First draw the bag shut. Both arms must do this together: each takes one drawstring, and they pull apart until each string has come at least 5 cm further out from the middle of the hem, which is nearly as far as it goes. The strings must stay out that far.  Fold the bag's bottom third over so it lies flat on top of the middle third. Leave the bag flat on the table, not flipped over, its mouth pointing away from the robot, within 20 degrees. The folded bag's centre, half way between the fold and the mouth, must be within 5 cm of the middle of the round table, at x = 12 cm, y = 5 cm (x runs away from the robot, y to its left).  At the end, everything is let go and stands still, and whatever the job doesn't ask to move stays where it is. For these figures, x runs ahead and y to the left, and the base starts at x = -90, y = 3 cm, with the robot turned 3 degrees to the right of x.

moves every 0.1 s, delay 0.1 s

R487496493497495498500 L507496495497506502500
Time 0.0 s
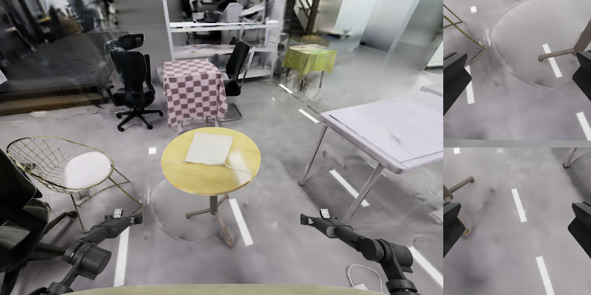C539 R601700372498569572600501501079e606640239 L396698374499567574600502500079e392641239 E500539

R475491486494491496500 L514495487494512505500
R464487480491487494500 L520491482491516507500
R457486477490485493500 L524489480489519509500
R452484475489483492500 L526487479488522510500
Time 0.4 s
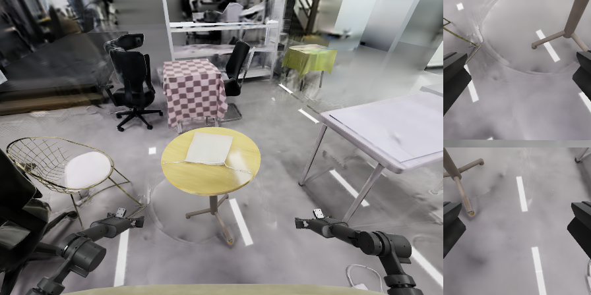C539 R590696365493577564599496516079e606640242 L403694368506574567598510480079e383639242 E500539

R451484473488483492500 L526488476488522510500
R450481474489483492500 L527486477488522509500
R450482474489482492500 L527486477487523510500
R450482474488482492500e484491539 L526485478488523510500
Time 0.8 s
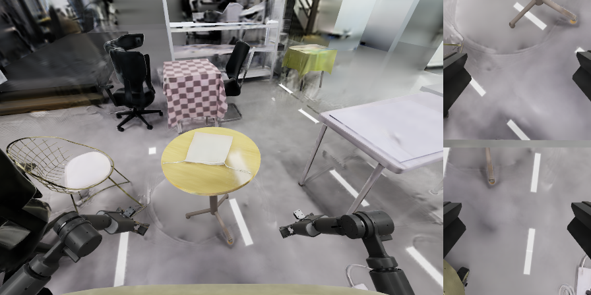C539 R568689354488588546590490543079e601639252 L415688359514586549583517447079e374634256 E500539

R451482474488483492500e481487540 L526486478488522509500
R451481474489482492500 L527485477488522510500
R451481475489482493500 L527484478488522510500
R449481474489482492500 L526485478488522510500
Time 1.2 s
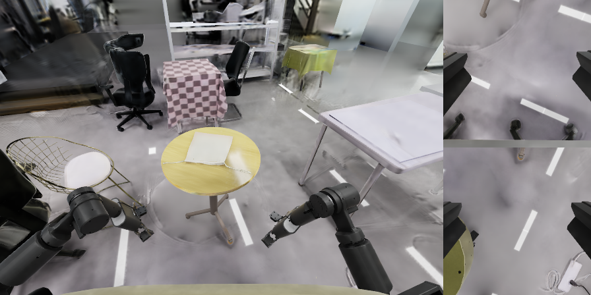C539 R546681342488596526573490567079e590633269 L427680349514595528557515420079e375627275 E500539

R451482474489483492500 L525485479488522510500
R454482476490484493500 L525486479489521509500
R457484479490485493500 L523486481490519508500
R466488483492488495500e474473522 L517490485492514507500
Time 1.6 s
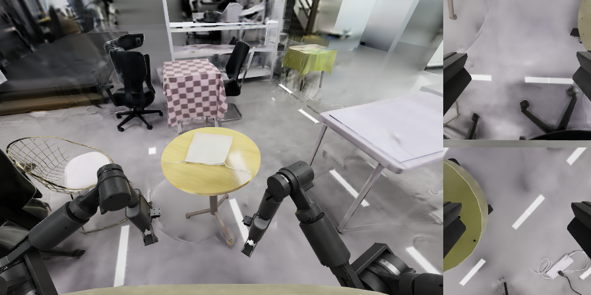C539 R525674330495600507552497585079e573623281 L438673341506599508526507404079e385618292 E500539

R476491487494492496500e485478517 L513493489494510505500
R489495495498496498500 L506498493496506503500
R497498500 L501501498
L498502499
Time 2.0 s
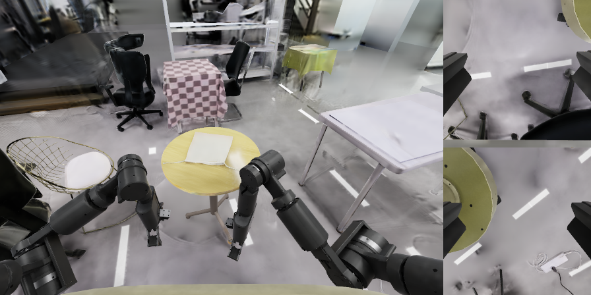C539 R515670326499600500542500591079e565614287 L444670337501600501513501401079e393614298 E500539

L498502498
L498503498
L498503499
hold
hold
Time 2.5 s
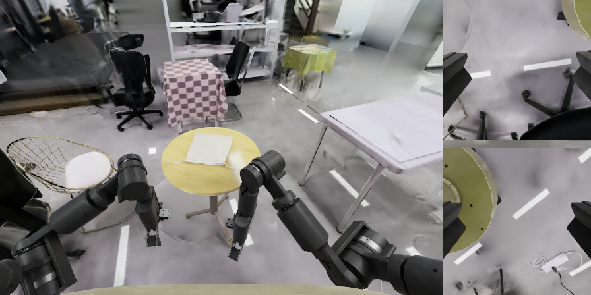C539 R515670325499600500542500591079e565615287 L443670337500600501513501401079e393614299 E500539

hold
B505500499
B510501499
B515501499
B518501500
B519501500
B520501500
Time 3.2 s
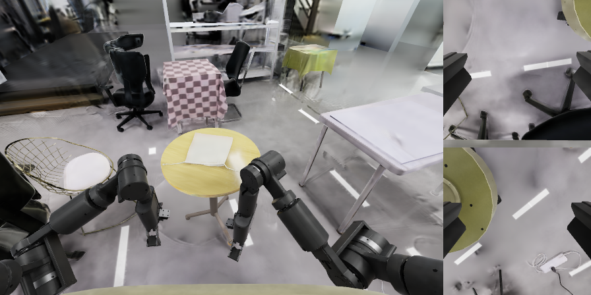C539 R515670325499600500543500591079e565615286 L443670337500600501513501401079e393614299 E500539

B520502500
B520502500
B520502500
B519502500
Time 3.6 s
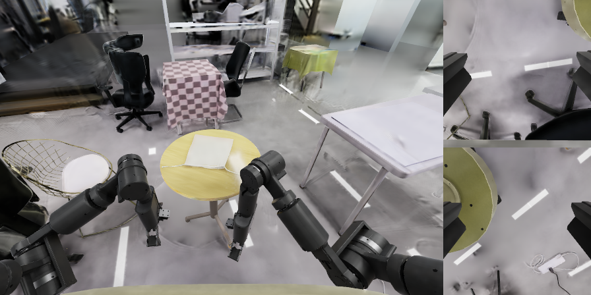C539 R515670325499600500543500591079e565615286 L443670337500600501513501401079e393614298 E500539

B519502500
B519502500
B519501500
B519501500
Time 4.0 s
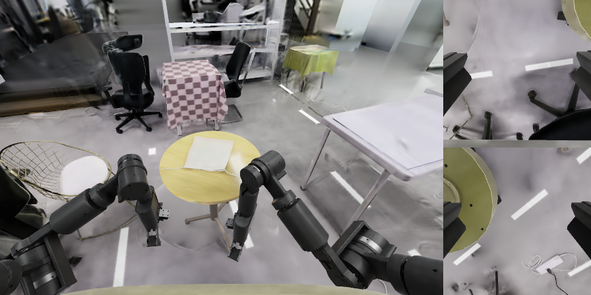C539 R515670325499600500543500591079e565615286 L443671337500600501513501401079e393614299 E500539

B520501500
B520502500
B520502500
B519502500
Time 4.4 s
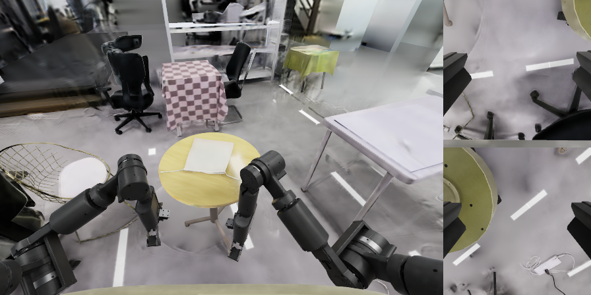C539 R515670325499600500543500591079e565615286 L443671337500600501513501401079e393614298 E500539

B519502500
B519502500
B519502500
B520502500
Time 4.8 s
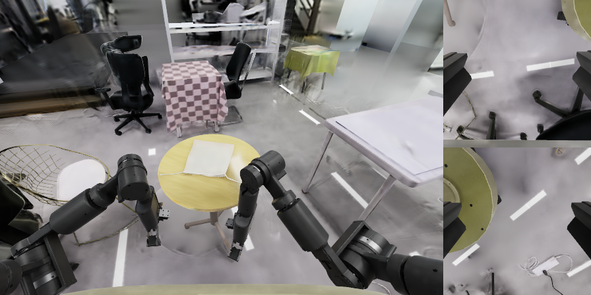C539 R515670325499600500543500591079e565615286 L443671337500600501513501401079e393614299 E500539

B520501500
B520501500
B519501500
B519502500
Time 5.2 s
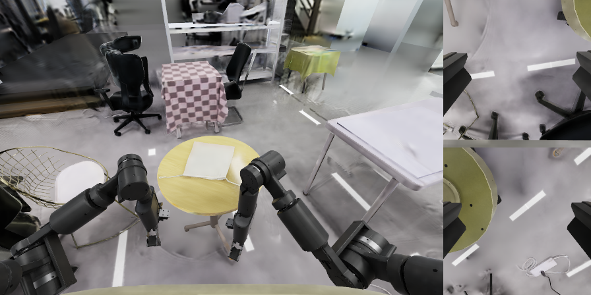C539 R515670325499600500543500591079e565615286 L443671337500600501513501401079e392614298 E500539

B519502500
B519502500
B520502500
B520502500
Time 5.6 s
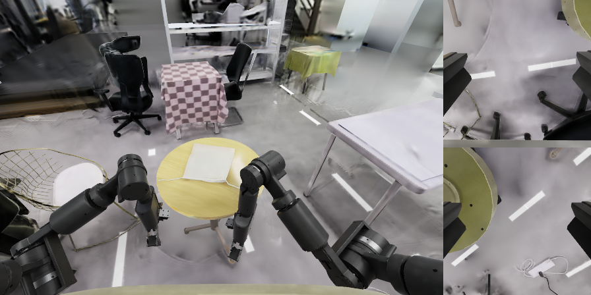C539 R515670325499600500543500591079e565615286 L443671337500600501513501401079e393614299 E500539

B520502500
B519502500
B519501500
B519501500
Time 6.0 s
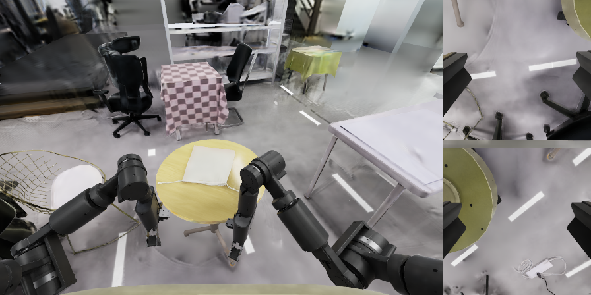C539 R515670325499600500543500591079e565615286 L443671337500600501513501401079e393614299 E500539

B519501500
B520502500
B520502500
B520502500
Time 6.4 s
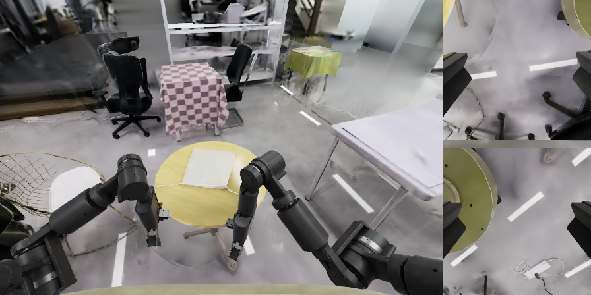C539 R515670325499600500543500591079e565615286 L443671337500600501513501401079e393614298 E500539

B519502500
B519502500
B519502500
B519501500
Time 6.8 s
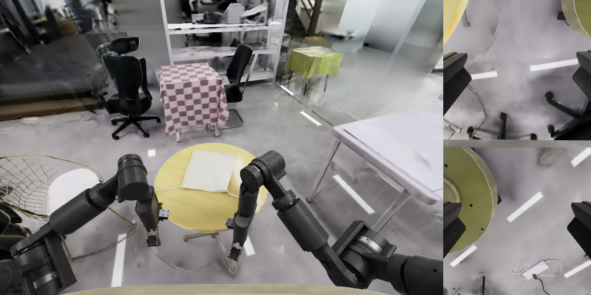C539 R515670325499600500543500591079e565615286 L443671337500600501513501401079e393614299 E500539

B520501500
B520501500
B520502500
B519502500
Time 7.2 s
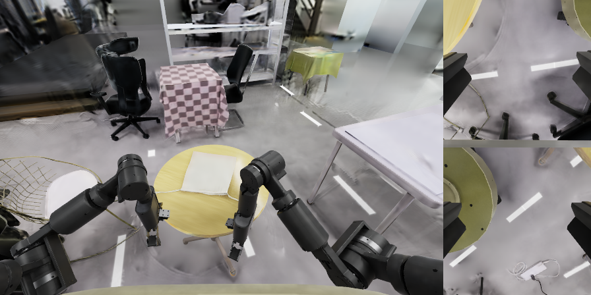C539 R515670325499600500543500591079e565615286 L443671337500600501513501401079e392614298 E500539

B519502500
B519502500
B519502500
B520502500
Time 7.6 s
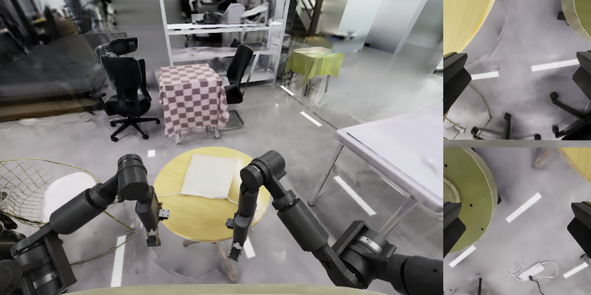C539 R515670325499600500543500591079e565615286 L443671337500600501513501401079e393614299 E500539

B520502500
B520501500
B519501500
B519501500
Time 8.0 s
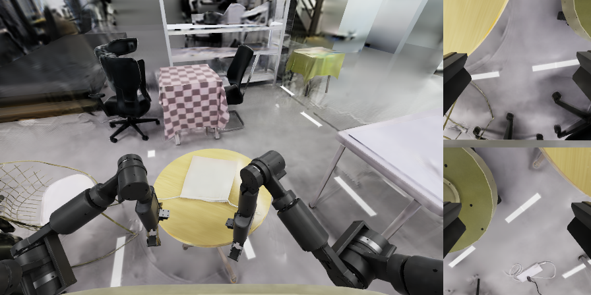C539 R515670325499600500543500591079e565615286 L443671337500600501513501401079e392614298 E500539

B519502500
B519502500
B520502500
B520502500
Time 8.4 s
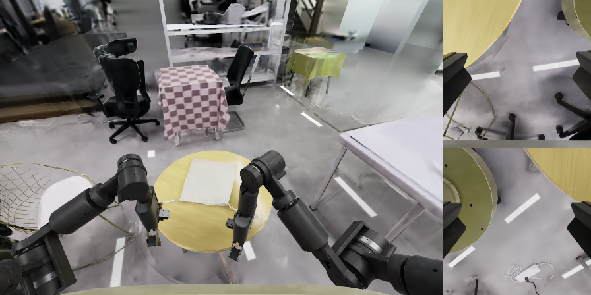C539 R515670325499600500543500591079e565615286 L443671337500600501513501401079e393614299 E500539

B520502500
B519502500
B519501500
B519501500
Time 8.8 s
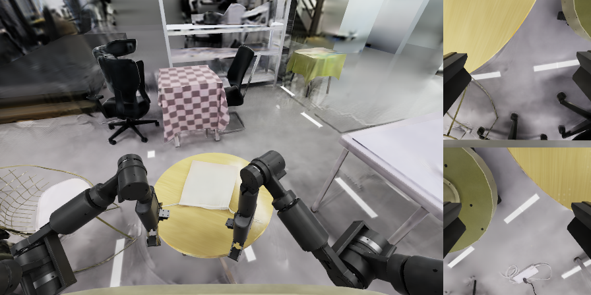C539 R515670325499600500543500591079e565615286 L443671337500600501513501401079e393614299 E500539

B519501500
B520502500
B520502500
B520502500
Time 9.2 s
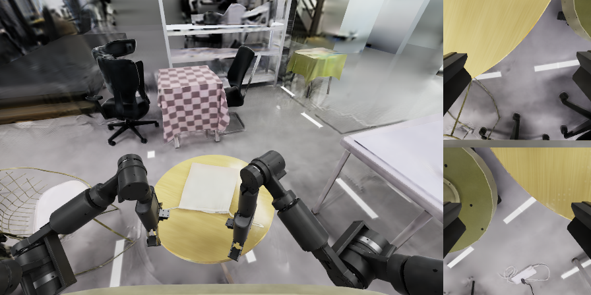C539 R515670325499600500543500591079e565615286 L443671337500600501513501401079e393614298 E500539

B519502500
B519502500
B519502500
B519501500
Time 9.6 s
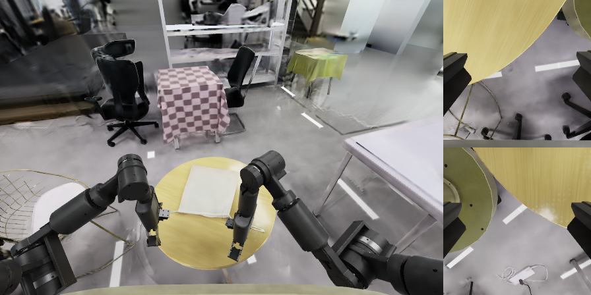C539 R515670325499600500543500591079e565615286 L443671337500600501513501401079e393614299 E500539

B519501500
B519501500
B519502500
B520502500
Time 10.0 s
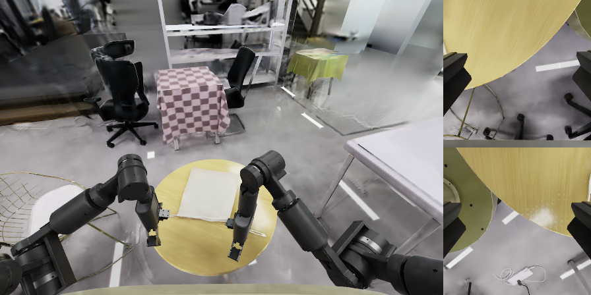C539 R515670325499600500543500591079e565615286 L443671337500600501513501401079e392614299 E500539

B520502500
B520502500
B520502500
B519502500
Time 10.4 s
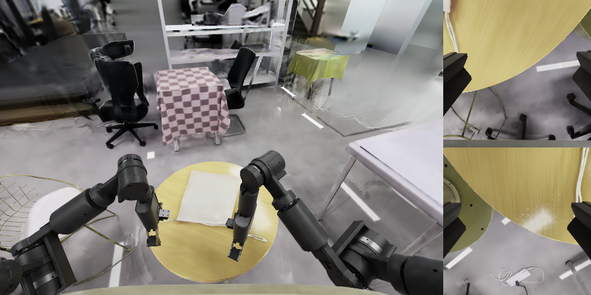C539 R515670325499600500543500591079e565615286 L443671337500600501513501401079e393614298 E500539

B519502500
B519501500
B519501500
B519501500
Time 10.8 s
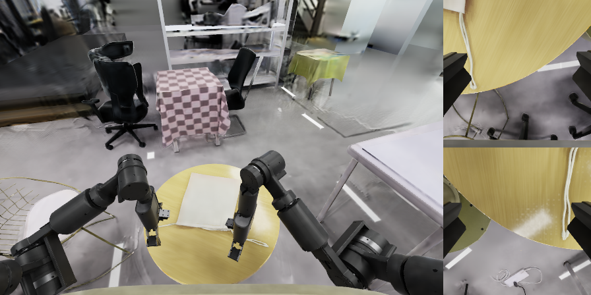C539 R515670325499600500543500591079e565615286 L443671337500600501513501401079e392614298 E500539

B519502500
B520502500
B520502500
B520502500
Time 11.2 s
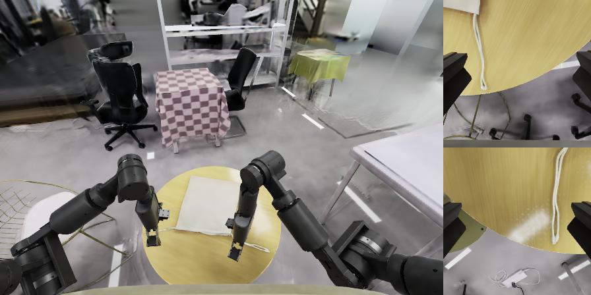C539 R515670325499600500543500591079e565615286 L443671337500600501513501401079e393614298 E500539

B520502500
B519502500
B519502500
B519501500
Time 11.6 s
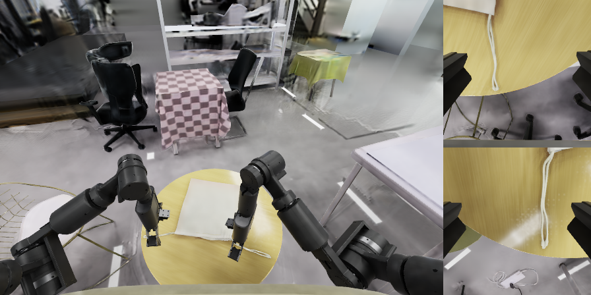C539 R515670325499600500543500591079e565615286 L443671337500600501513501401079e393614299 E500539

B519501500
B519501500
B519502500
B520502500
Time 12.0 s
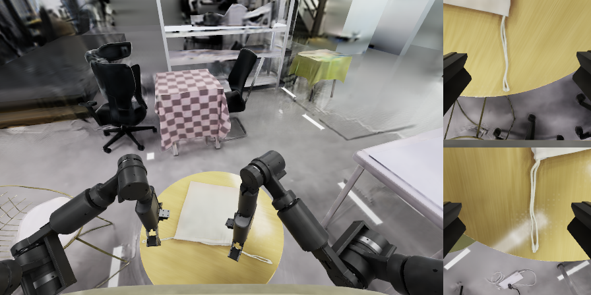C539 R515670325499600500543500591079e565615286 L443671337500600501513501401079e392614299 E500539

B520502500
B515501500
B510501500
hold
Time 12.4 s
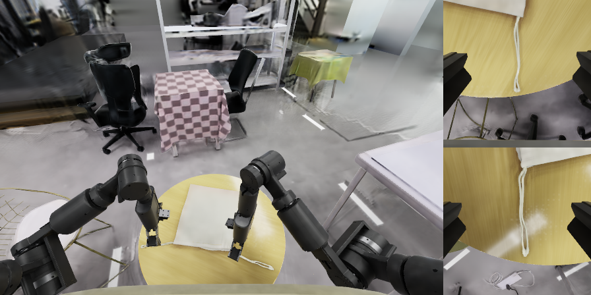C539 R515670325499600500543500591079e565615286 L443671337500600501513501401079e393614298 E500539

hold
hold
hold
R500508500500500500492 L501507500500500500492
R500515500500500500492 L501514500500500499492
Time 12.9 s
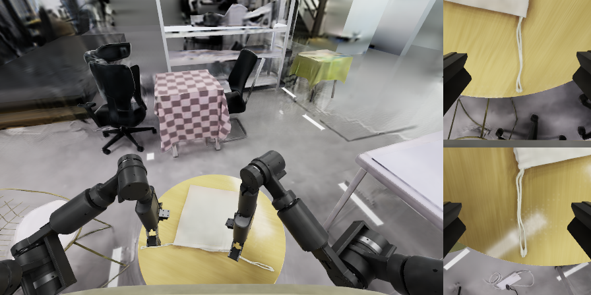C539 R515671325499600500543500590078e566615286 L443671337500600501513501401078e392614298 E500539

R502521500499500500480 L501521500500500500480
R502524500499500500487e510504501 L501525500500500500487
R502527500500500500480e512504501 L502527500500500500479e504513487
R502529501500499499489 L501529500500499500489e506514486
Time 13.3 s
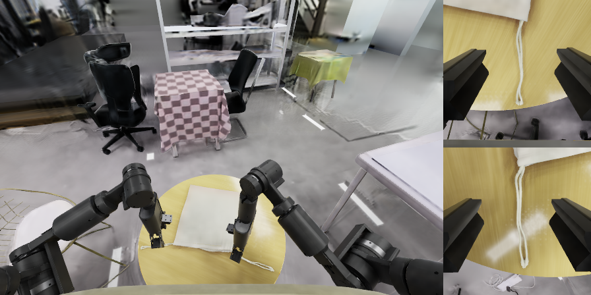C539 R516680326499600500543500590054e568617285 L443680337500600501513501401054e392617295 E500539

R501526501500500500479 L502527500500499500479
R501524500500500500489 L502525500500500500488
R502520500500500500490 L501520500500500500489
R501514500e506501502 L501514500
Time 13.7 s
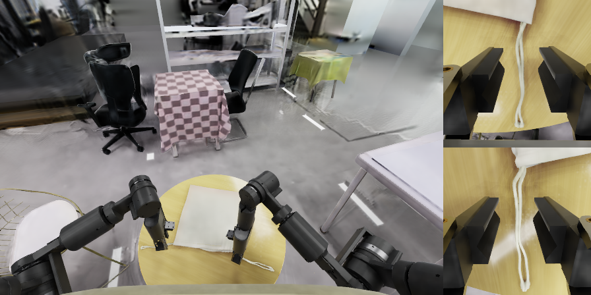C539 R516691326499600500543501590029e570619284 L444691337500600501514501401029e393621291 E500539

R501507500e505499504 L500507500
Le504504496
Le504504496
hold
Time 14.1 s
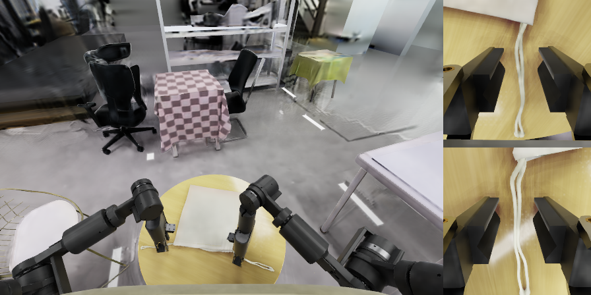C539 R517694326500600500543500590029e572620284 L444694337500600501513501401029e394622290 E500539

hold
hold
R500502500 L500502500
R500503500 L500503500
R500504500 L500503500
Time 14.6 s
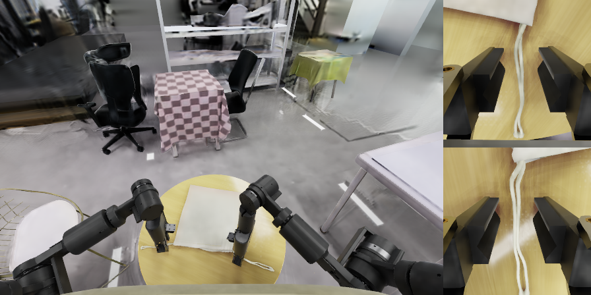C539 R517694326500600500543500590029e572620284 L444694337500600501513501401029e394622290 E500539

R500503500 L500503500
R500503500 L501503500
R500504500e504497505 L501504500
R500504500e504497506 L500504500e504505495
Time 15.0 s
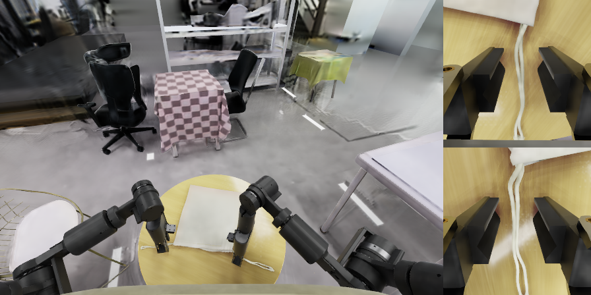C539 R517695326500600500543500590029e572620284 L444695337500600501514501401029e395623289 E500539

R500500500 L500500500
R500500500 L500500500
L500500500
R500500500 L500499500
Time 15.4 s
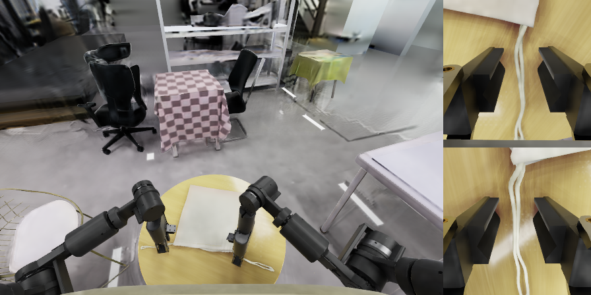C539 R517696326499600500543500590029e573619285 L444696337500600501513501401029e396624288 E500539

R500499500
hold
R500499499500500500471 L500500500500500500471
R500499500500500500471 L499500500500500500471
R500500500500500500483 L500499500500500500482
R503502499499500499491 L497501499500500501491
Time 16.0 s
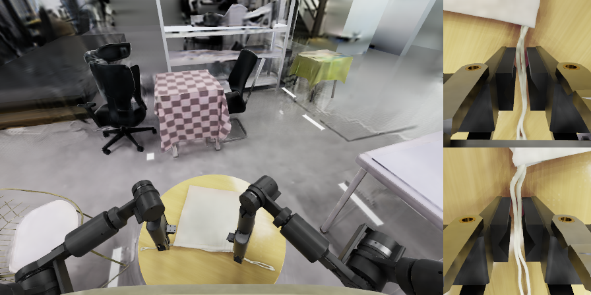C539 R517695326499600500542500591009e573619285 L445695337501600500513500401009e396624288 E500539

R501499499500500500491 L499500499500500500491
R500499500500501500492 L500500500500500500491
hold
hold
